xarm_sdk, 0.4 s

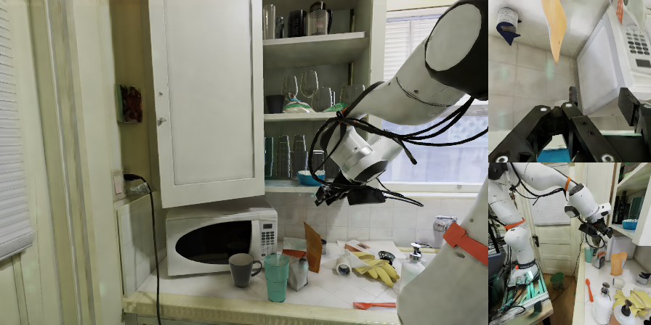R 510 -270 324, 71 -3 -70, 12 99 8, 48. Camera -83 414 569, 86 -50 -10, -50 -86 -2
arm.set_servo_cartesian([509.9, -269.7, 324.3, 173.1, 45.1, 168.1])
arm.set_gripper_position(461)

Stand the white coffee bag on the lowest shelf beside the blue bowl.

arm.set_servo_cartesian([502.3, -224.6, 231.8, 171.0, 50.1, 182.0])
arm.set_gripper_position(466)
